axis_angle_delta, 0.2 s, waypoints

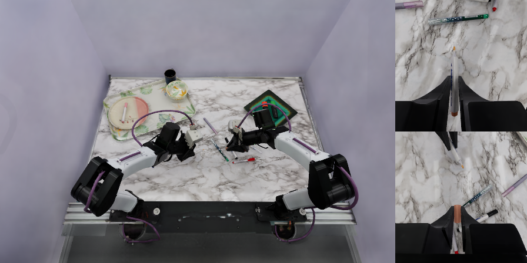R 251 -91 115, 4 86 -51, 100 -6 -3, 11. L 246 66 74, 30 -74 -61, -90 -43 7, 13. Camera -160 54 966, 50 -1 -87, 0 -100 1

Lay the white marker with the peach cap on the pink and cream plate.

right position: 0.8 3.0 -0.8; rotation: -0.43 -0.45 -0.79 0.9; gripper: 0.0
left position: 0.8 -1.1 3.0; rotation: -0.35 -0.38 -0.85 14.2; gripper: 0.0
